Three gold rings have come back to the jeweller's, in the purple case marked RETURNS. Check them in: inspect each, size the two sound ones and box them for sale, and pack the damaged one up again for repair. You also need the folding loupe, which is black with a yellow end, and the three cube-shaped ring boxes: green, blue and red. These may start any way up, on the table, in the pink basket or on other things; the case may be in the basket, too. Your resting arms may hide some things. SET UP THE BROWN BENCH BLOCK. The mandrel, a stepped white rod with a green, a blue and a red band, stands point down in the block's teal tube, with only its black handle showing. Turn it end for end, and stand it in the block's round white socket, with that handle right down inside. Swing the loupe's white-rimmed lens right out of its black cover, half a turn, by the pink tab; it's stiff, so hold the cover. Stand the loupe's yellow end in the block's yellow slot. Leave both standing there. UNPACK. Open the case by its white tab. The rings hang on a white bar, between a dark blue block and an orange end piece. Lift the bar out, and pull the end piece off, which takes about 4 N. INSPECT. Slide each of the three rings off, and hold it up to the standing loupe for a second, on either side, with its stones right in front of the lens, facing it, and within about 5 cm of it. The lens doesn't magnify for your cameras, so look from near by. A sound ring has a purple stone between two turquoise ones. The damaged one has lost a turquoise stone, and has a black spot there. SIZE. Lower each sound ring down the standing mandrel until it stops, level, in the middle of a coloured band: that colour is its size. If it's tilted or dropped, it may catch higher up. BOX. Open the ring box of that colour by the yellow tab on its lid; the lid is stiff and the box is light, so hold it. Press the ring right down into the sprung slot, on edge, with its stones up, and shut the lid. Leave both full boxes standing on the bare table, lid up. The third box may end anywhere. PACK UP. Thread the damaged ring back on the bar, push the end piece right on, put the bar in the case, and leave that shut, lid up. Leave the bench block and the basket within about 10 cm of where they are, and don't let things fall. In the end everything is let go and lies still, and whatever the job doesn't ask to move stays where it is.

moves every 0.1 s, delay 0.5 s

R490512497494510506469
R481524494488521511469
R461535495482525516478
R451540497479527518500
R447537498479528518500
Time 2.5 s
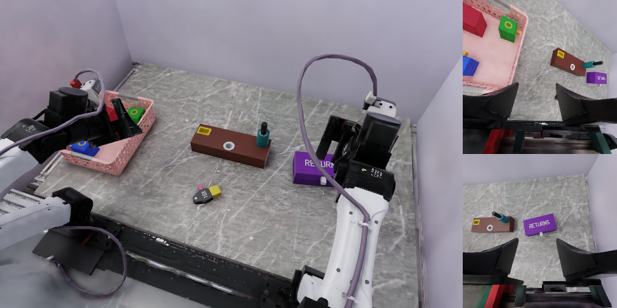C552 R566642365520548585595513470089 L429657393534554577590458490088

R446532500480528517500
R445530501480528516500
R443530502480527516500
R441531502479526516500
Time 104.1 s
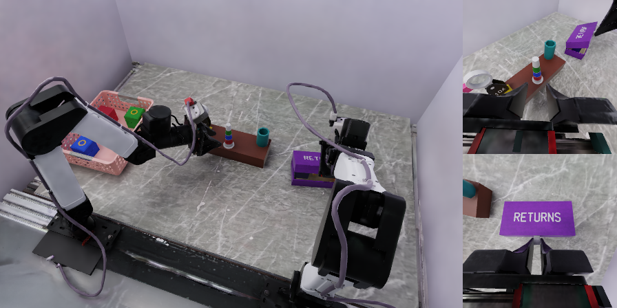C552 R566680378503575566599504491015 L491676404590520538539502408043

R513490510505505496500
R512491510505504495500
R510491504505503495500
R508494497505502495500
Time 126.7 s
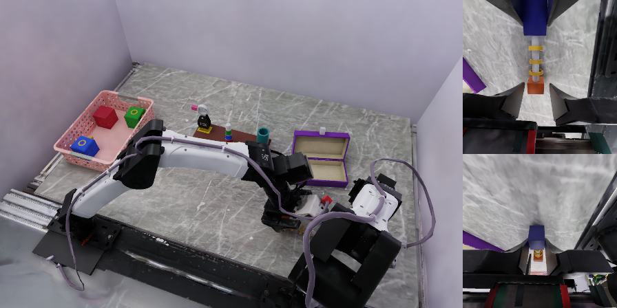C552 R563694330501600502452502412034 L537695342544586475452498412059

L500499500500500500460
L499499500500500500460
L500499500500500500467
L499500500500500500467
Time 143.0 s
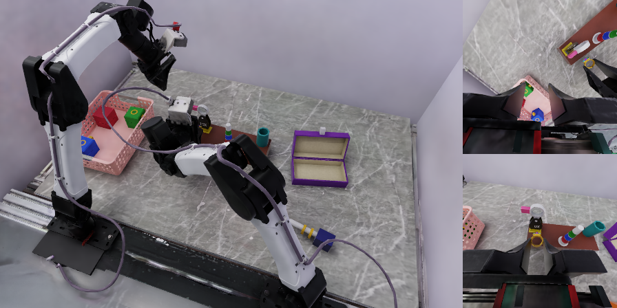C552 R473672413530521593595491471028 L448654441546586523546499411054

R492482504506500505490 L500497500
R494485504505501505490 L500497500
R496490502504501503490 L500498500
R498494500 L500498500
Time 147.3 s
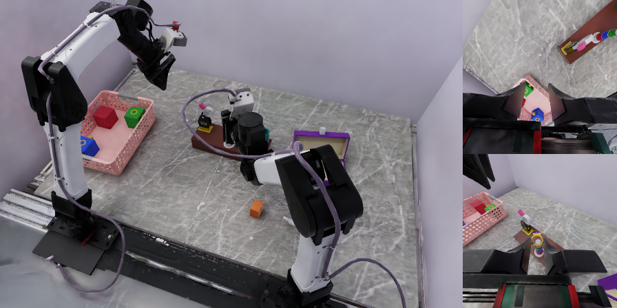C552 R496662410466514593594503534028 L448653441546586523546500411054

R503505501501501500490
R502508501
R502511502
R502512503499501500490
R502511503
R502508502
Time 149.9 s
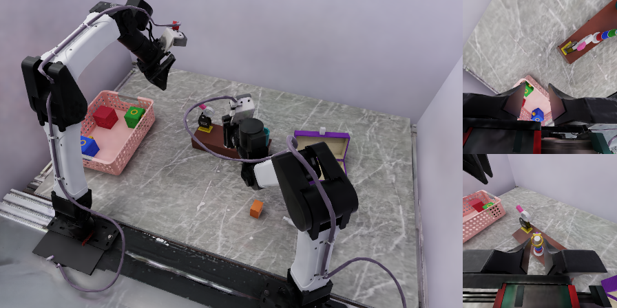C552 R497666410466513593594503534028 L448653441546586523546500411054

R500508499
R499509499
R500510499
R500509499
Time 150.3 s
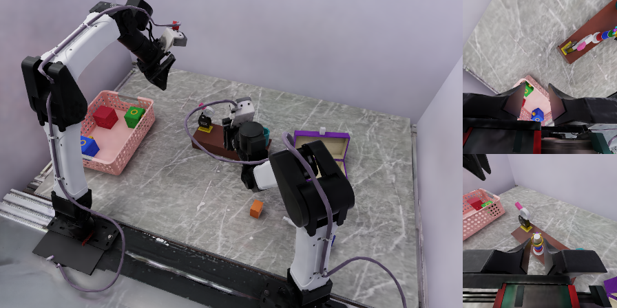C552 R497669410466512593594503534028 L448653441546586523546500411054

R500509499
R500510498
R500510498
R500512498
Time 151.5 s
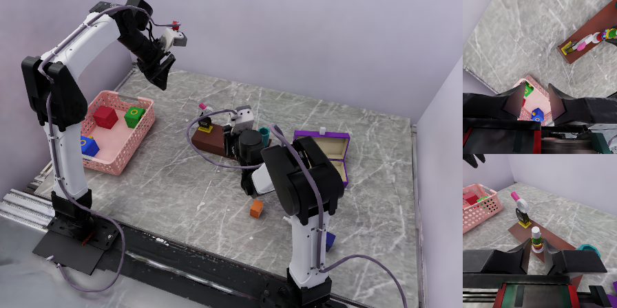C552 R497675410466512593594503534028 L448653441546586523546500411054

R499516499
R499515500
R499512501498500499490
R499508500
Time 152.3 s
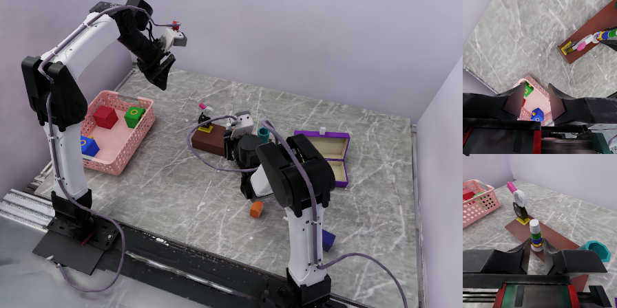C552 R496681410466512593594503534028 L448653441546586523546500411054

R499503500
R499503500
R499503500
R499503500
R499503500
R500503500
R500503500
R501503501
R500503500
R500502500
R500502500
R501502500
R501502500
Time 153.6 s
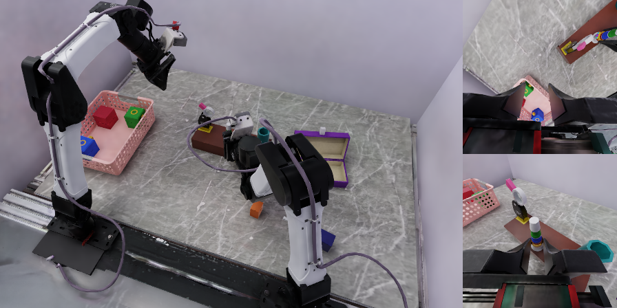C552 R496682410466512593594503534028 L448653441546586523546500411054

R500502500
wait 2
R500502499
R500502499
hold
R501502500
R501502500499500500518 L514502492500514498481
R501502500499500500518 L527504483500529495482
R503499490500500500517 L540507474500542493486
R505489482503500501500 L548510467498550492500
R508482474505500502500 L551511468498550492500
R512482468504500502500 L550508471498548492500
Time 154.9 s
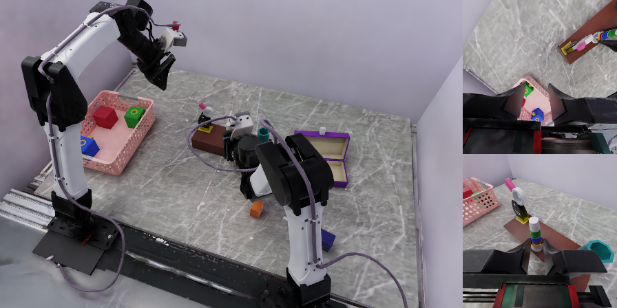C552 R496682411466512593594503534028 L448653441546586523546500411054

R508481477504500502500 L544507474499542493500
R504481487505500502500 L540506476498537494500
R501481496505500502500 L524504479497526496500
R501481498506500503500 L511502482496516498500
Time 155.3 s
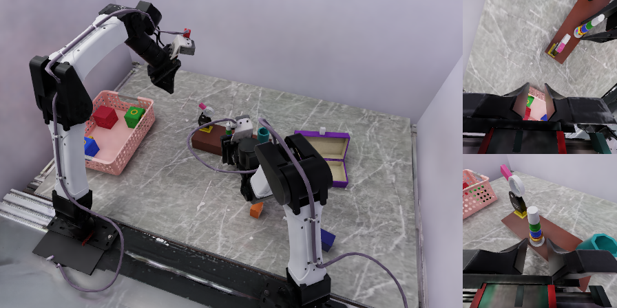C552 R497686408467517593594503533044 L458655436556583506513498401036

R500481498506500503500 L500501483495509500500
R500481497505500503500 L497498486496505500500
R500481498505500502500 L499497490497503499500
R499482500505500502500 L499499491497503499500
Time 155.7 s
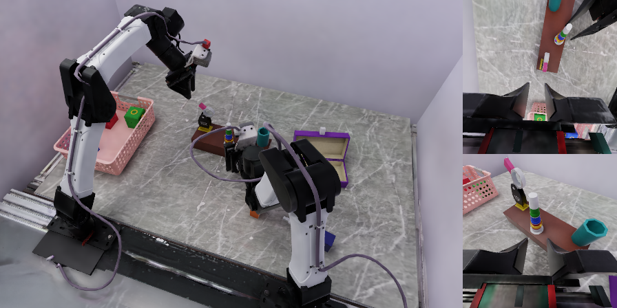C552 R500686402467518593594502533044 L473657433560579485475501403036

R499485502505500502500 L499499492497502500500
R499492502503499502500 L499499494
R499496501 L499499497
R499498501
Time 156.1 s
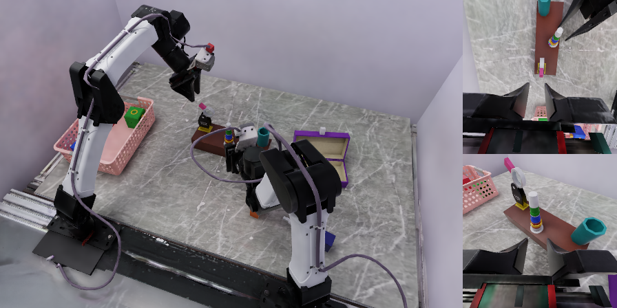C552 R500685401467518593594502533044 L474658430559578479466500406036

hold
L501503502
R499501500 L501502502
R499502500 L500502502
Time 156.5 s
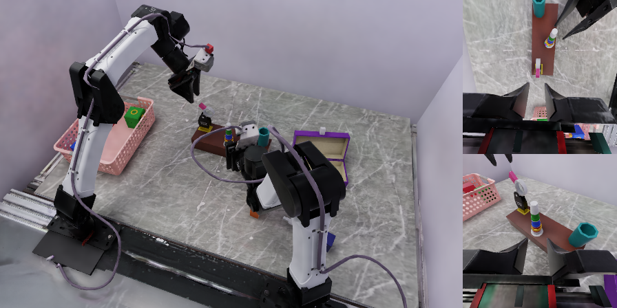C552 R500681401467514593594502533044 L474658428558577475464497407036

R498502500
R498502499
R499502500
R499502500
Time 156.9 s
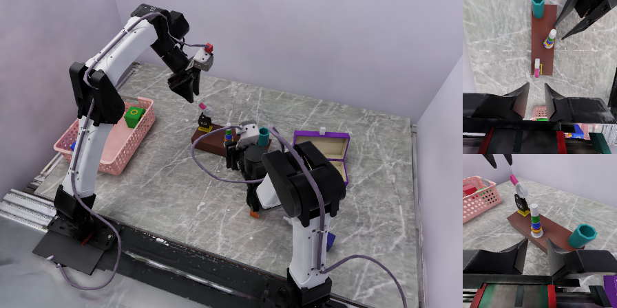C552 R500680401467512594594503533044 L474657428558577475464497407036

R500502500
R500502500
R500502500
R500502500
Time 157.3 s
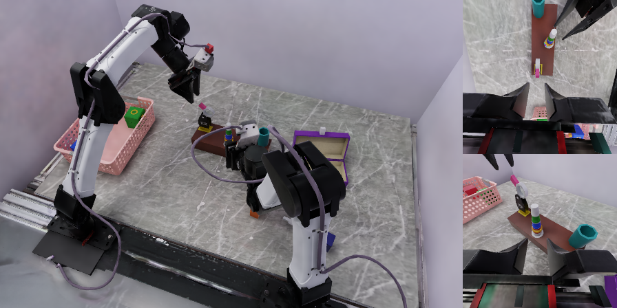C552 R500680401466512593594503534044 L474658428558577475464497407036

R500502500
R501502500
hold
R500502500
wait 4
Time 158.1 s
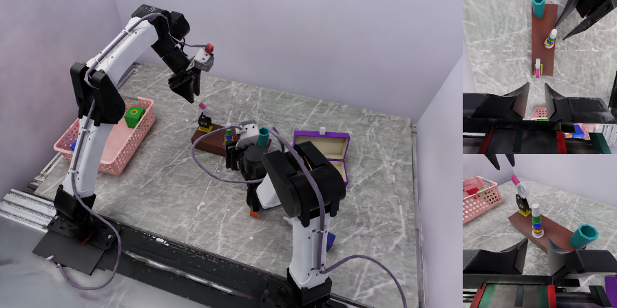C552 R500680401466512593594503534044 L474658428558577475464497407036

L505503499501500499500
L509508499
L511509499502501498500
L511498501504501497500
L511492500505501497500
L509489498505501497500
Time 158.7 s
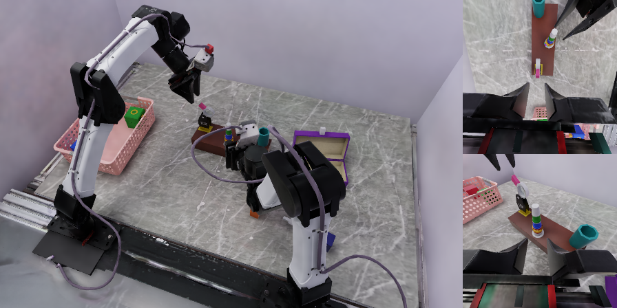C552 R500680401466512593594503534044 L474658428558577475464497407036

L508491496503500498500
L507493494502500498500
L507493495503500498500
L506492495503500498500
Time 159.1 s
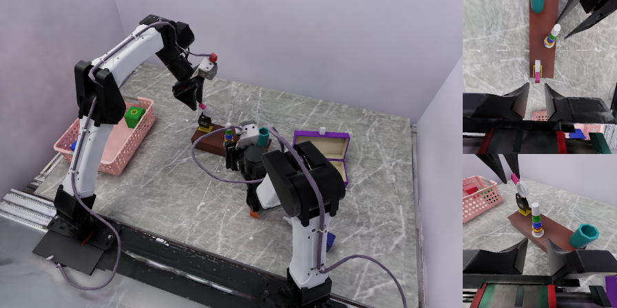C552 R500681401466513593594503534044 L476665428557577473464494407036

L505489497503500498500
L504486499504500498500
L503485499504500498500
L502485499503500498500
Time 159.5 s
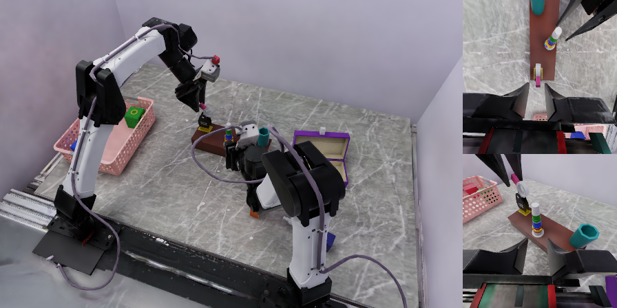C552 R500681401466513593594503534044 L478667427557577472463494407036

L502485499503500498500
L502485498503500498500
L502486498503500498500
L502488499503500498500
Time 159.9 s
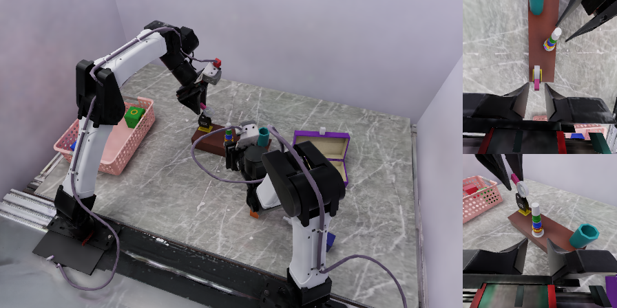C552 R500681401466513593594503534044 L478668427557577472463494407036

L501494500
hold
L500506501
L499507500
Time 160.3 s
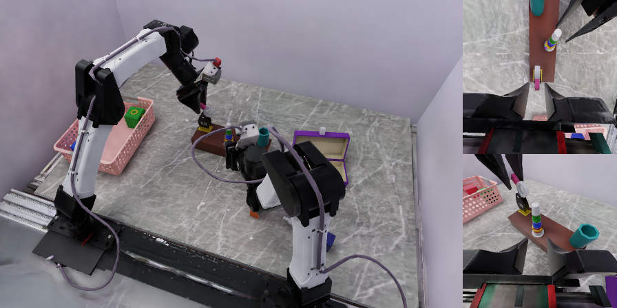C552 R500681401466513593594503534044 L479667427558577473463495407036

L499507500
L499506500
L500503501
L500503501
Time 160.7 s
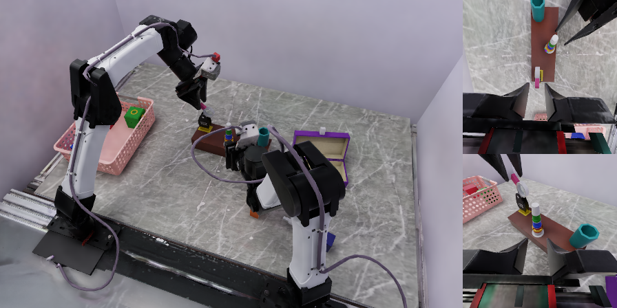C552 R500681401466513593594503534044 L479663426559577476463499407036

L500503501
L500503501
L500502501
L500502501
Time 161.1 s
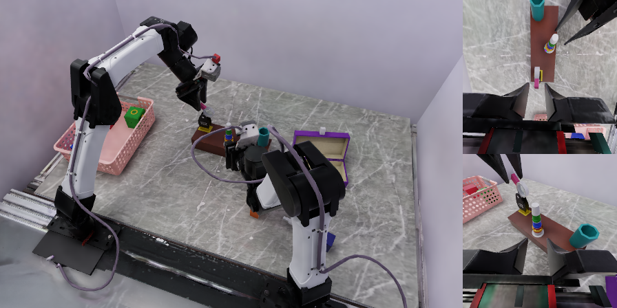C552 R500681401466513593594503534044 L479664426559577475463498407036

L500502501
L500502501
L500502501
L500502501
L500502500
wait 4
L500500500500500500471
L500500500500500501471
L500500500500500501480
hold
hold
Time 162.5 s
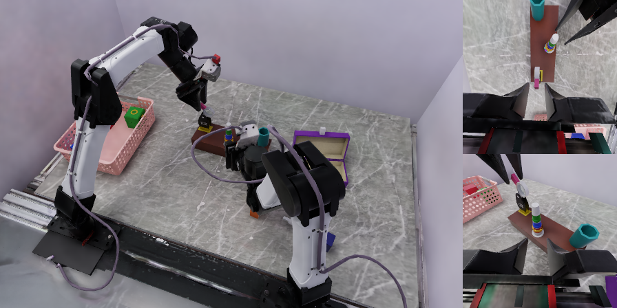C552 R500681401466513593594503534044 L479664426559577475463498407036

hold
hold
hold
hold
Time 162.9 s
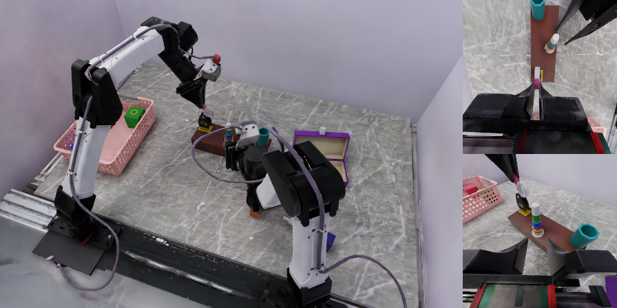C552 R500681401466513593594503534044 L479664426559577475463498407010

hold
L500498502498502492500
L500496504497503483500
L497497504494503477500
L495498503492503474500
L495498502493503474500
L494499502495503475500
L492503501495502477500
L490505502495501479500
L489508502495501481500
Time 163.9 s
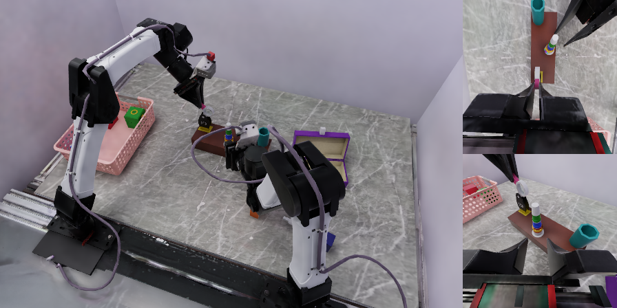C552 R500681401466513593594503534044 L478664427567569471463497407010

L488512502495500483500
L491511502496500487500
L494510501497500491500
L497510500499501496500
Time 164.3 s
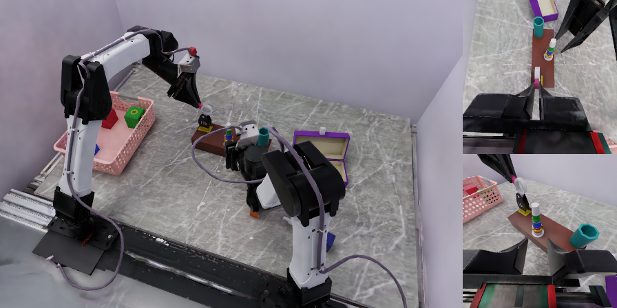C552 R500681401466513593594503534044 L476665428579551466462497407010

L497510500
L497510500
L497510500
L497509501
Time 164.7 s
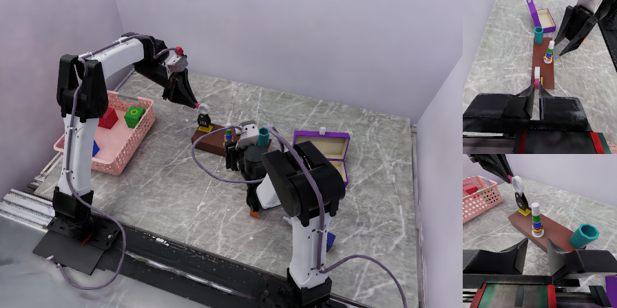C552 R500681401466513593594503534044 L473665429586535464463498407010

L496509501
L496508501
L497508501
L497508501
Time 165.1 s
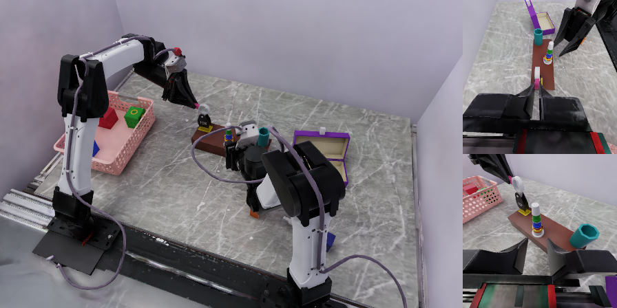C552 R500681401466513593594503534044 L473665429587533464462499408010

L497507501500500503500
L497507501500500503500
L497506500499500499500
L496504499498500494500
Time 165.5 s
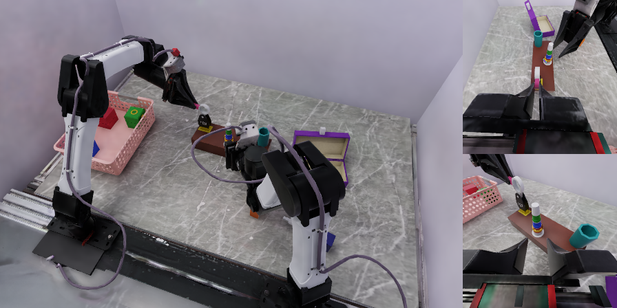C552 R500681401466513593594503534044 L473665428588530463462499408010

L494506500497500493500
L493508502497500494500
L494507502498500496500
L494506502499500498500
L496508501499501500500
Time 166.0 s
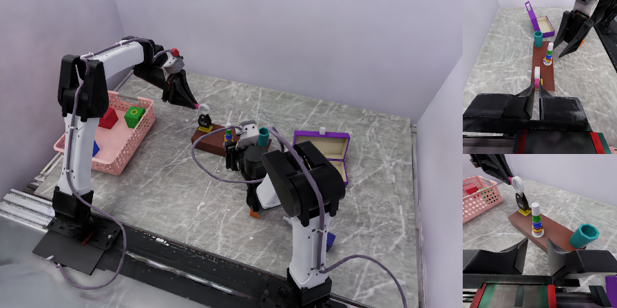C552 R500681401466513593594503534044 L473666428588529463462500408010

L496510502499501500500
L496511502
L496510501
L497510501500501503500
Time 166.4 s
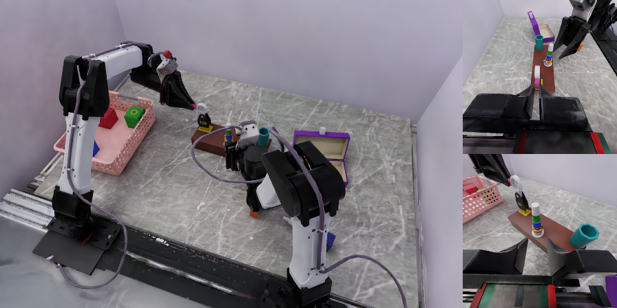C552 R500681401466513593594503534044 L471667429591519464463499407010

L497510501500501504500
L497510502500501504500
L497510502500501504500
L497510502500501504500
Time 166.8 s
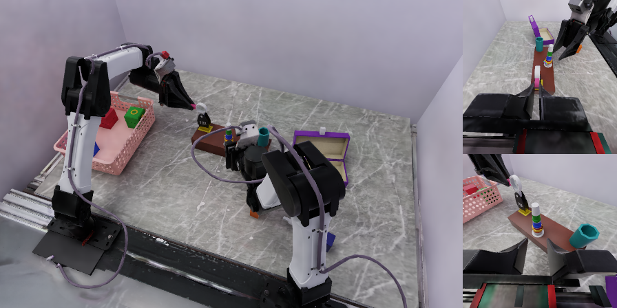C552 R500681401466513593594503534044 L471667430592515464464499407010

L497510502500501504500
L497510502500501504500
L497510501501501504500
L497510501501501505500
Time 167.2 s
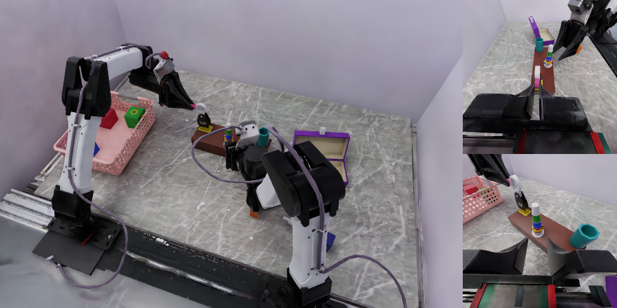C552 R500681401466513593594503534044 L471667429592514464464499407010

L497510502500501505500
L497510502500501505530
L497510502501501505530
L498506502500501503524
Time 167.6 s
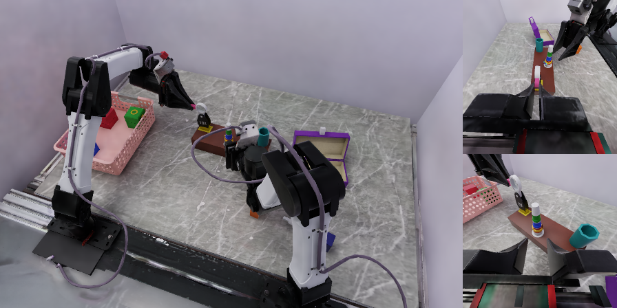C552 R500681401466513593594503534044 L471667430592514464464499407010

L502489501
L504480500500499496500
L504479500500499496500
L504481499500499496500
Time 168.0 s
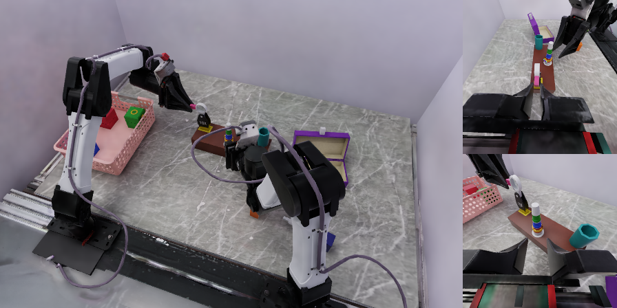C552 R500681401466513593594503534044 L470671430591518463462499407026

L494475505501497503500
L483470510502495510500
L475461524504486512540
L469456535507477513540
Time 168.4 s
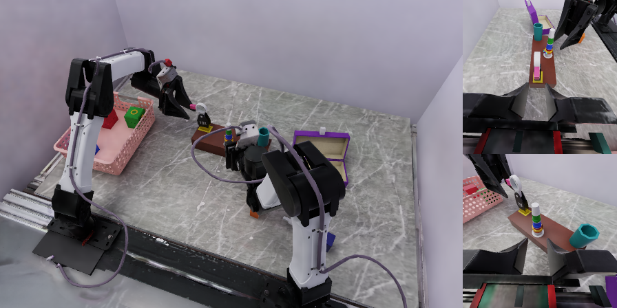C552 R500681401466513593594503534044 L469675430590522462461497408039

L467451536505465510531
L468451536503455506505
L469455536499448503500
L468457542498442501500
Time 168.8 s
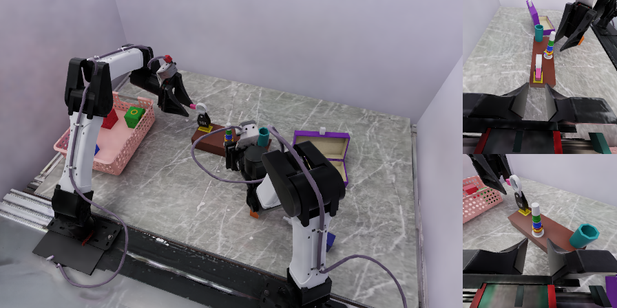C552 R500681401466513593594503534044 L467671432590525464464495407045

L462460543496437501500
L457457543497435501500
L457454544500435500500
L456458542501438500500
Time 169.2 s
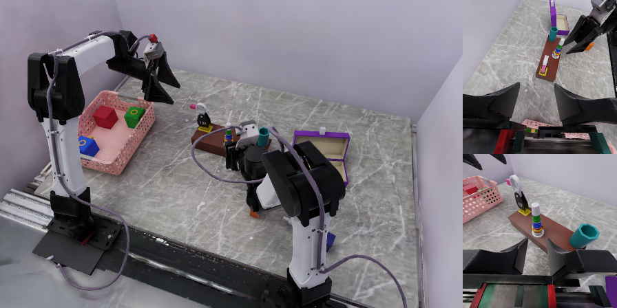C552 R500681401466513593594503534044 L458659436593534485487493401081

L454470537501438500500
L453478533501439501500
L454485526502440501500
L453488522504440501500
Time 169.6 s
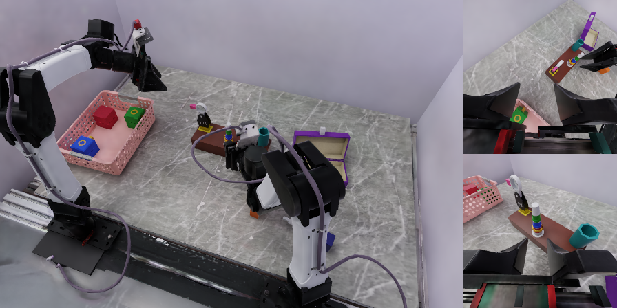C552 R500681401466513593594503534044 L448647441585541533541487410081

L449500516505440500500
L447510510506439499500
L446526502506439499500
L446533499508440499500
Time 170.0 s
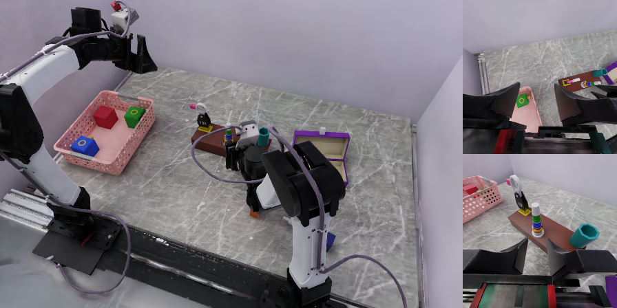C552 R500681401466513593594503534044 L436639449555545570582487444081

L447538495508440500500
L447541493509440501500
L449546491508441502500
L450557485504442504500
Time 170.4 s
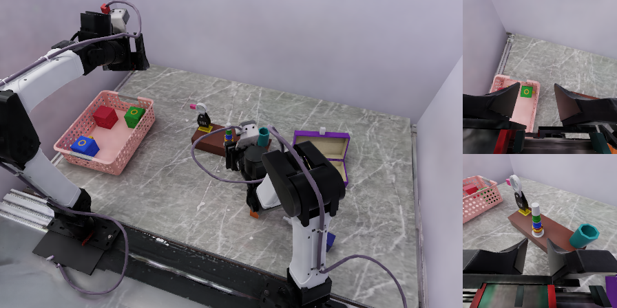C552 R500681401466513593594503534044 L426643450514550585599490490081

L451561484501445506500
L454557485501448507500
L460543493503455508500
L464532498505461508500
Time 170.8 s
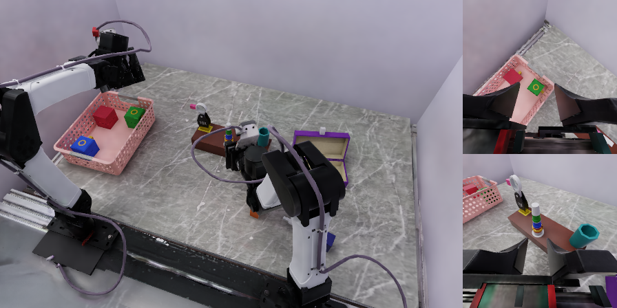C552 R500681401466513593594503534044 L413656447471551581592491539081

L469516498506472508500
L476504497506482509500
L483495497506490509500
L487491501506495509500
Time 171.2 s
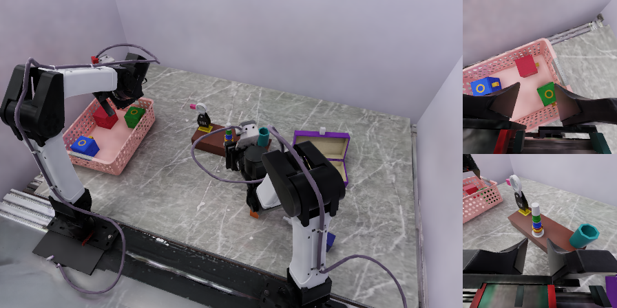C552 R500681401466513593594503534044 L403677443437556553564499577081

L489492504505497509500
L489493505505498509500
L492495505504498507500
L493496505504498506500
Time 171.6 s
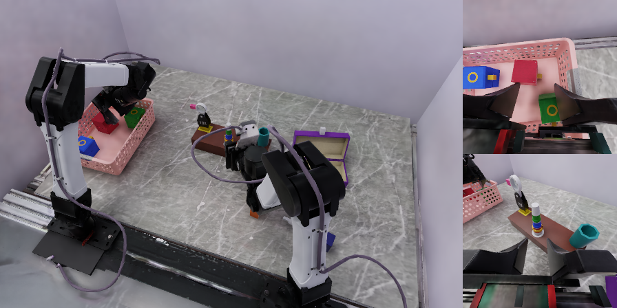C552 R500681401466513593594503534044 L398685442426557535543500590081

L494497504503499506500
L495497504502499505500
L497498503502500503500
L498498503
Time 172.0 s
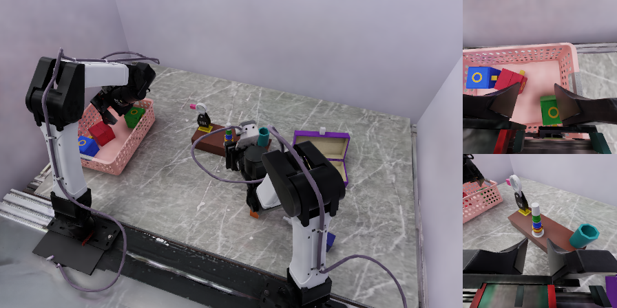C552 R500681401466513593594503534044 L396684441423554534540499592081

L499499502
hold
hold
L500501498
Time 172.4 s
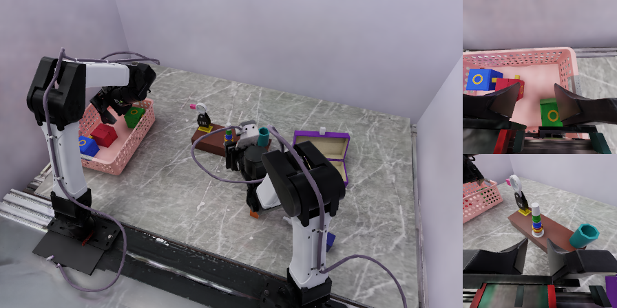C552 R500681401466513593594503534044 L395683442421550534539499592081

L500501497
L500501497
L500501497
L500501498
